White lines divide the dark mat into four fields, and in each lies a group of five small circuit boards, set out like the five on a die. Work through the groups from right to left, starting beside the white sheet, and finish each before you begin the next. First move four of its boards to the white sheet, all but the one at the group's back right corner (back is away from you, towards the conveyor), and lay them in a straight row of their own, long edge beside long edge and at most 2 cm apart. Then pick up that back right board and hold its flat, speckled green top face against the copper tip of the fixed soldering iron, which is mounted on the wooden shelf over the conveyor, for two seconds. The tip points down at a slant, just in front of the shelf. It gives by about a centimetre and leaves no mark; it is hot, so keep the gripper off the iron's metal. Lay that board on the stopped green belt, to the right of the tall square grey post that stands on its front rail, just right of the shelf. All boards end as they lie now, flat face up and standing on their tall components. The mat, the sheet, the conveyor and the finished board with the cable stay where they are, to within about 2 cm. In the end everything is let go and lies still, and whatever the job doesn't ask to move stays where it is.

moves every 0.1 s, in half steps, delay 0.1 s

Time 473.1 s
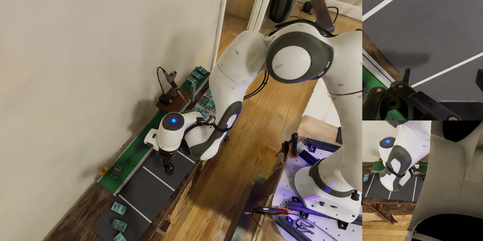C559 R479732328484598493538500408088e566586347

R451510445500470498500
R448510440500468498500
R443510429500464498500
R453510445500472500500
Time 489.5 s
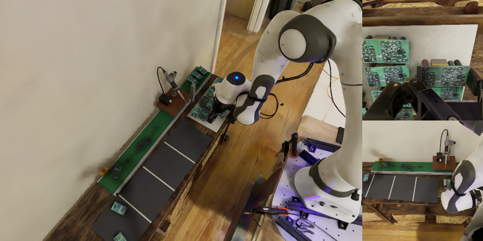C559 R542742397486599509440499420061e585582361

R479522503502492500490
R477518503502492500490
R477514503502494500490
R479514503502494500490
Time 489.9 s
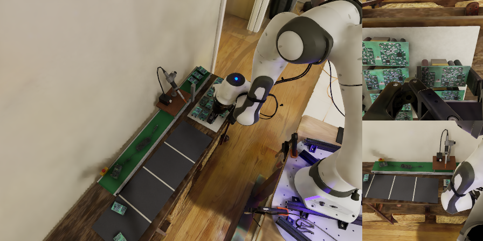C559 R542744397486599509441499420061e584583361

R479514503502494500490
R481512503502494500490
R488510502
R493506503
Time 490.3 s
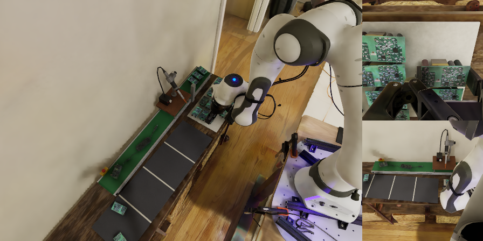C559 R540745397486599509442500418061e583584361

hold
hold
R504496501
R502496498
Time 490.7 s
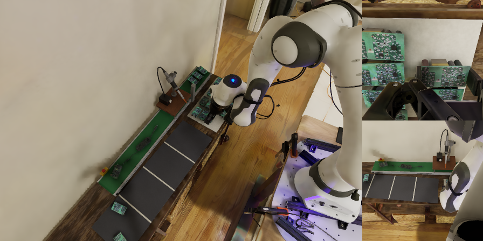C559 R539746398486599510443500418061e582586361

R502496498
R503496496
R503496496
R503496496
R503496496
R503496496
R503496496
R503496496
R503496496
R503496496
R503496496
R502496498
R502496498
R500496500
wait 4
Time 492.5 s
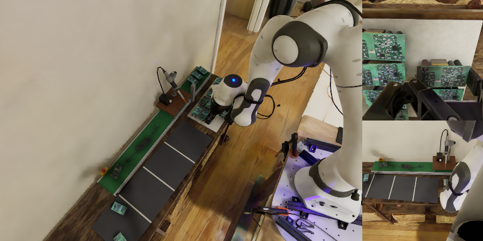C559 R540745397486599510443500418061e582585361

hold
hold
R500502498500500500515
R500502500500500500515
R500502500500500500515
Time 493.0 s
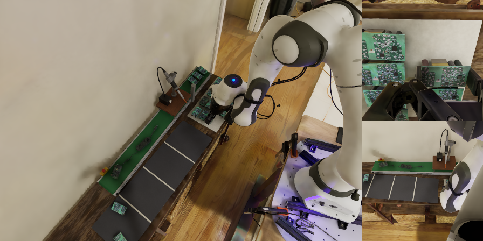C559 R540745397486599510443500418067e582585361

R500500500500500500510
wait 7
R503482496
R507464493
R495440479
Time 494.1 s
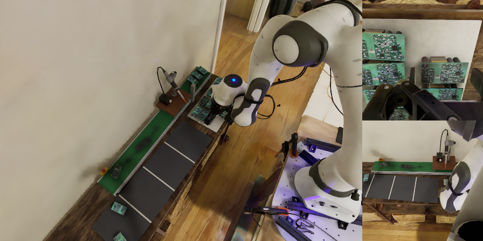C559 R539745397486599510443500418076e582584361

R483424465
R467432445498492498500
R459450430497490495500
R453468421497488495500
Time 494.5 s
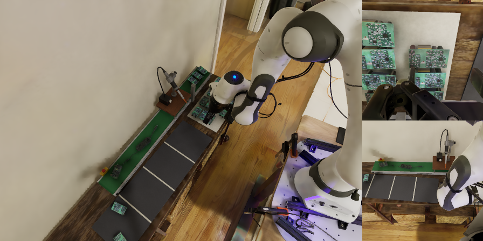C559 R535735391484598509445498416076e584577357

R468486441499490496500
R464496440499488494500
R460500440499486494500
R451500432499482494500
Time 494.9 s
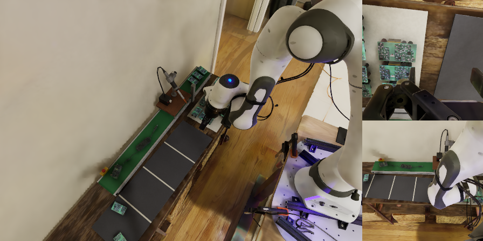C559 R529733382484598506451497413076e582574353

R461500448499486496500
R461498446499484496512
R459498444501482496512
R452498437501478496511
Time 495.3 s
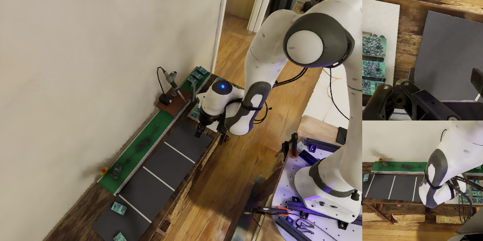C559 R522733372484599503458496409082e579573350

R463498450501482496500
R459498446501480496500
R455498445503480496500
R448500438503476496500
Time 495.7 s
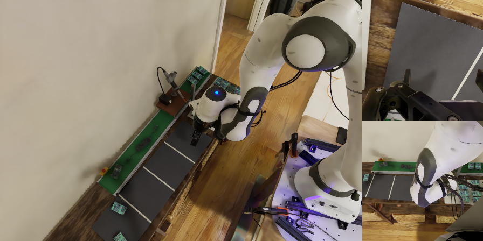C559 R516732362484599500467495406088e576573347

R458500454503482496500
R452502451502480498500
R448502452502478498500
R441502445502476498500
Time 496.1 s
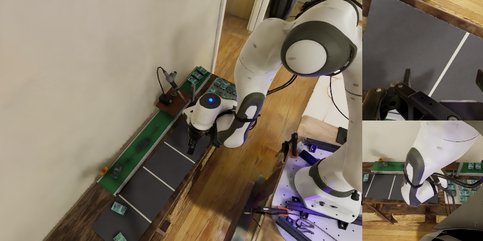C559 R511732352484599497477493403088e573573344

R449504460502482498500
R444506456504480499500
R440510451502478500500
R434512440502476500500
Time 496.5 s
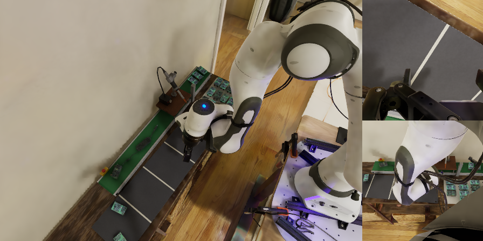C559 R505731343484599495486493401088e571573342

R446514454502482500500
R442518451502482500500
R439522447502480500500
R430524438500476500500
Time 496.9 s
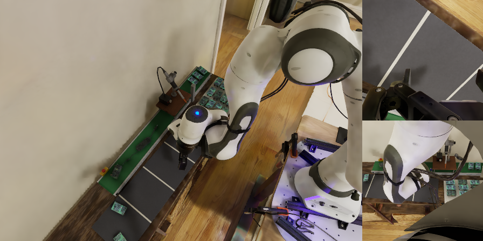C559 R499729334484599494496493400088e569573339

R440524451500480500500
R437524449500480500500
R435526446500480502500
R428524437500478502500
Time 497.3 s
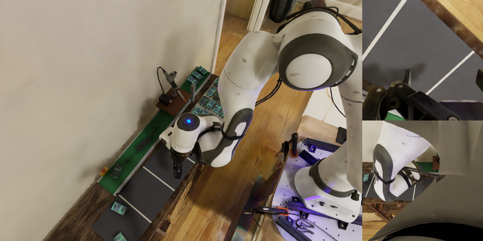C559 R492729325485598491506492401088e566575337

R438526451500482502500
R435526446500482500500
R433526442500480500500
R427524433500478502500
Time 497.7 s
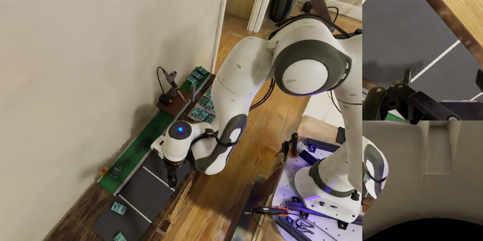C559 R486729315485598489516491402088e563578335

R437524449500482502500
R435526446500482502500
R433526442500480502500
R427524433500478502500
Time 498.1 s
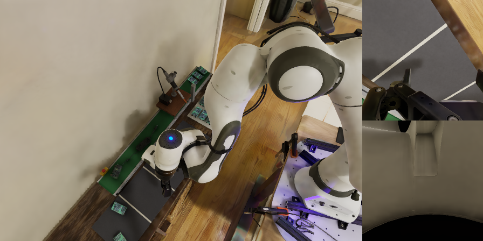C559 R479729306486598486526490404088e560581334

R437526447500484502500
R433526444500484502500
R432526440500482502500
R427526431500480502500
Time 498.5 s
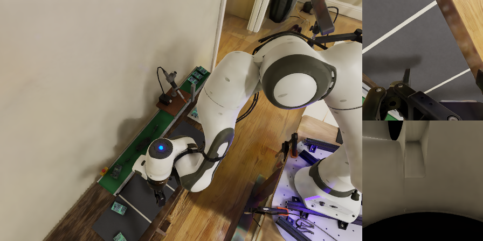C559 R473729297486598484536490407088e557584331

R437526447500484502500
R435528442500484502500
R432528440498482502500
R425526431497480504500
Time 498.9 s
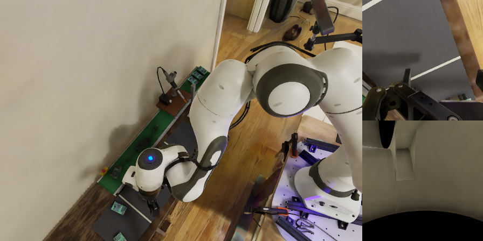C559 R466729287487598482545490411088e554588329

R437526447498486502500
R435528442498486502500
R434530438498484502500
R427528429495482503500
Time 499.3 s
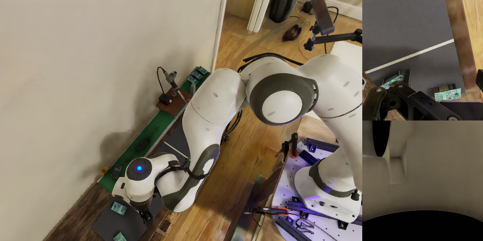C559 R460728278487597480554490416088e550594326

R437528443496488501500
R436532440496488501500
R436534440498488502500
R434534438498488502500
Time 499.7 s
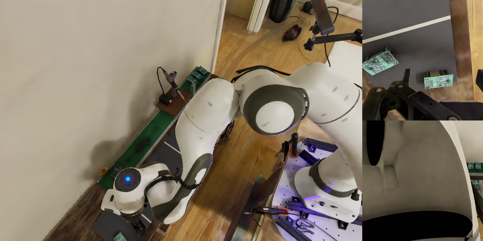C559 R452728267487597477563490423088e547600322

R443534447498492502500
R448538454498496500500
R454542465
R458542472498500498500
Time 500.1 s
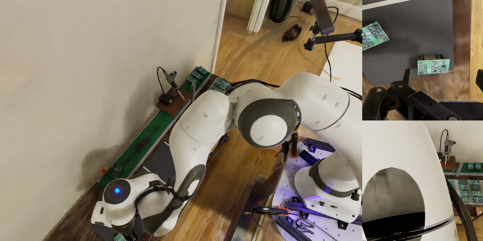C559 R446729259488596476567490426088e545606318

R461540474
R467538479
R473536488
R479538491
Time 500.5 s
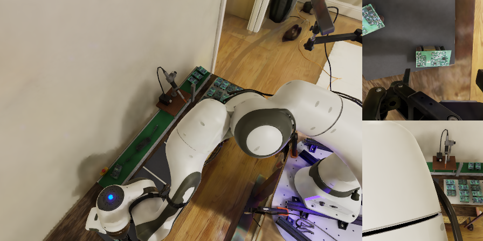C559 R443730256488596475568490427088e543610315

R481540493500502498500
R481542493
R481544493
R483542494
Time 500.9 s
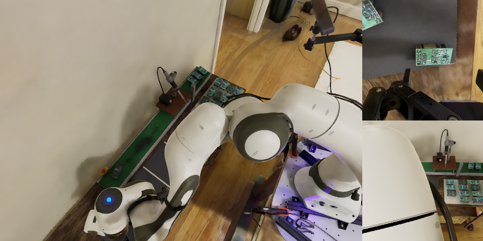C559 R442732255488596475568490428088e543612313

R484540496
R486536500
R488532502
R490530503
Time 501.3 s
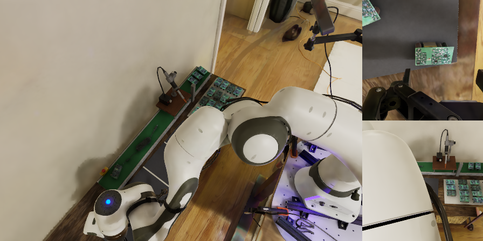C559 R441733254488596475568490428088e542614312

R490528503
R492528503
R488524502
R485516504
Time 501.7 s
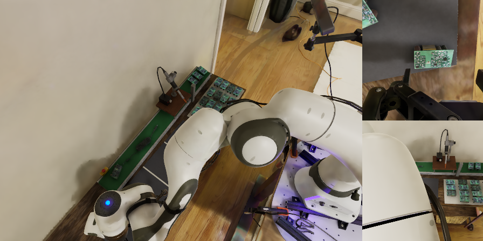C559 R442736253489596475568489428088e542616312

R485506508
R487498508
R493494507
R497492504
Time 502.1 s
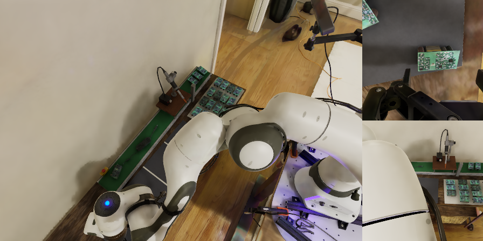C559 R440738253489596475567489427088e542619311

R502494502
R506496501
R506496501
R506496503
R506496503
R506496503
R506496503
R506498503
R506498503
R506498501
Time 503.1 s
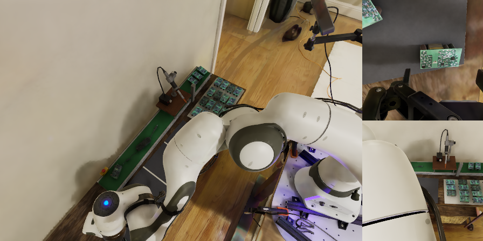C559 R439737254488596475567489427088e542619310

R506498501
R504500499
hold
hold
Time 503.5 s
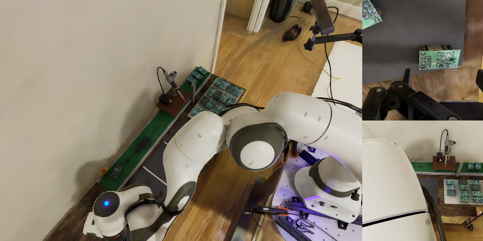C559 R440737254489596475568489427088e542618310

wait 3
R494514499498500502500
R490528497
R490528497
R489536492
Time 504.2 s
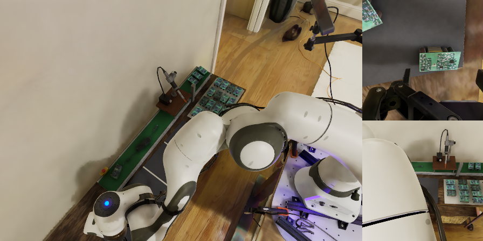C559 R441738254489596476568489427088e542618310

R487540490
R483540492
R479534491
R477532491
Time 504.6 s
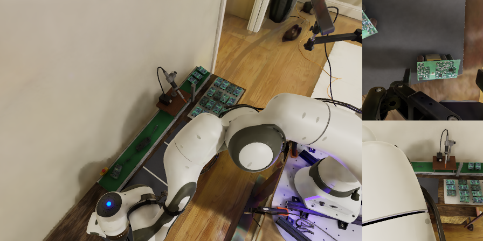C559 R442741254490597476567488427088e542620310

R475532490497498506500
R475532492497498506500
R481530493497498506500
R484528496
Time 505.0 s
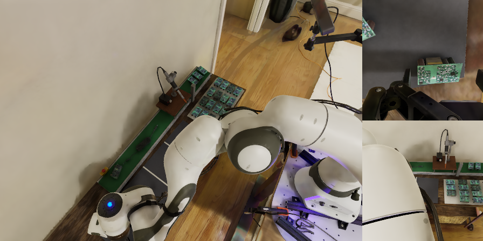C559 R442743254490596476567488427088e542622310

R484524496
R483520494
R483516494
R483516494
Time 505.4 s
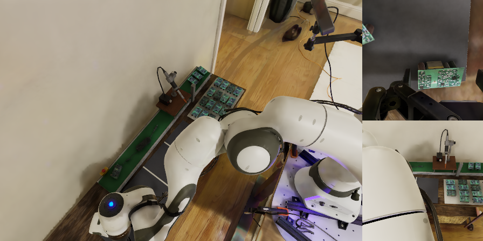C559 R442745255490596475567488427088e542623310

R483516494
R483516494
R483514494
R484512496
R488506496
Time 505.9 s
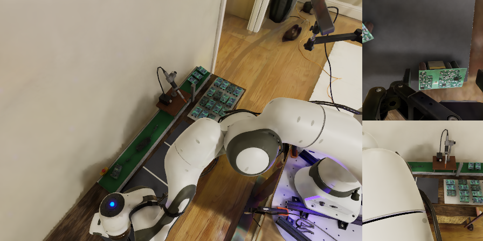C559 R441746254489596475568489428088e542625309

R492500497
R496496499
R500494500
R502494500
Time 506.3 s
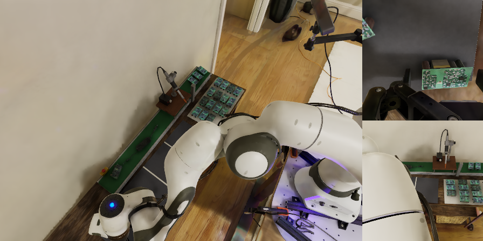C559 R440747254488596475568489427088e542626308

R504496499
R504496501
R506498501
R506498503
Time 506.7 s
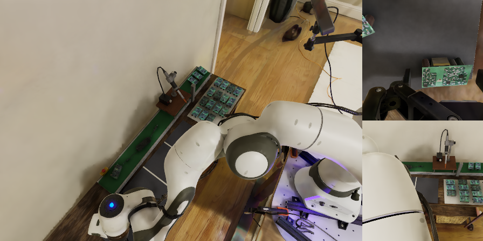C559 R440747253488596474568489427088e542626308

R506498503
R506498503
R506498503
R506498503
R506498503
R506498503
R506498503
R506498501
R504498501
hold
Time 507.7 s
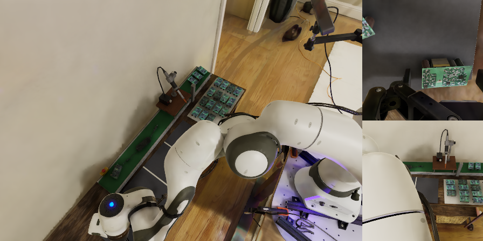C559 R440747254488596474568489427088e542626309

hold
hold
hold
hold
hold
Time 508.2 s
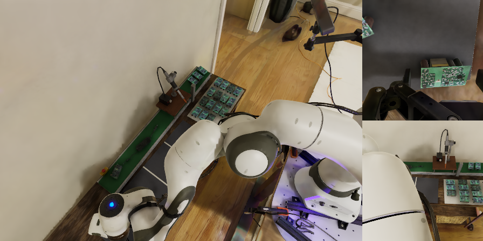C559 R440746253488596474568489428088e542626309

hold
hold
R500502500500500500460
R500502500500500500460
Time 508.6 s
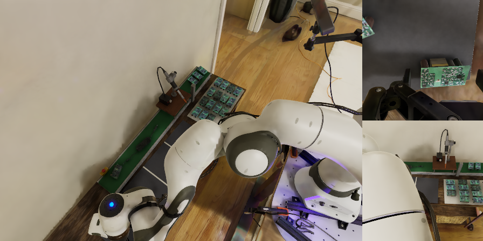C559 R440746254488596474568489428087e542626309

R500502500500500500460
R500502502500500500460
R500502500500500500460
R498502500500500500460
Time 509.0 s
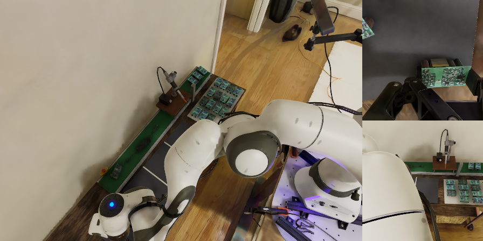C559 R441746254489596474568489428061e542626309

R498502500500500500460
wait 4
R504478501
R508456503
R513430510
R518408517
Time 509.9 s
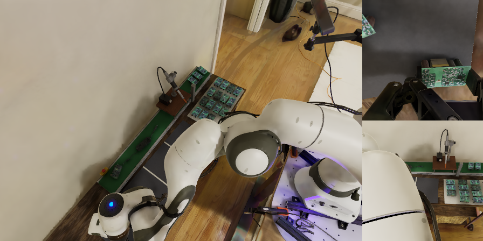C559 R440745254488596474569489428061e542624310

R537416538500506498490
R554432558503510496490
R567452568503512494490
R572470573503518494490
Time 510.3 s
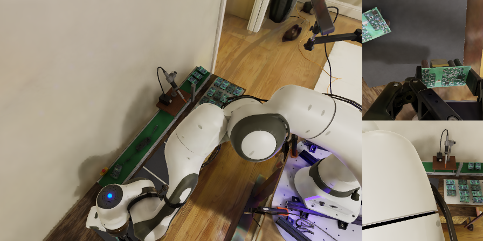C559 R443734260489596475568489427061e543613315

R572480573503522496490
R572486575505526497490
R554486550502520498490
R552484550502522500490
